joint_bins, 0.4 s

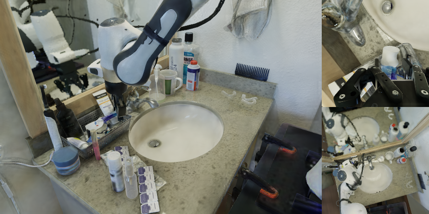R joints 11 38 2 -103 -17 150 -37, 677 143 68, 19 -9 -98, -87 45 -21, 54. Camera 112 573 503, 55 -66 -51, -77 -64 -1

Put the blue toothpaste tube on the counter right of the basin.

128 128 128 128 128 128 128 156
